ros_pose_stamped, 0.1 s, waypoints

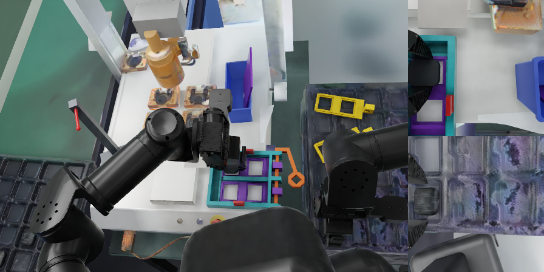R 227 -204 -29, 6 1 -100, -94 33 -5, 49. L 433 -24 39, 11 -8 -99, -37 -93 3, 37. Camera -1 -9 967, 50 3 -86, -25 -95 -18
right_pose: {position: {x: 0.2273, y: -0.2038, z: -0.0287}, orientation: {x: -0.577, y: 0.816, z: -0.012, w: 0.027}}
right_gripper: {position: 0.0493}
left_pose: {position: {x: 0.4330, y: -0.0242, z: 0.0391}, orientation: {x: 0.980, y: -0.185, z: 0.064, w: 0.029}}
left_gripper: {position: 0.0372}

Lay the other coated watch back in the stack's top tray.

right_pose: {position: {x: 0.2364, y: -0.2018, z: 0.0069}, orientation: {x: -0.531, y: 0.846, z: 0.044, w: 0.013}}
right_gripper: {position: 0.0504}
left_pose: {position: {x: 0.4253, y: -0.0329, z: 0.0751}, orientation: {x: 0.970, y: -0.197, z: 0.106, w: 0.093}}
left_gripper: {position: 0.0000}
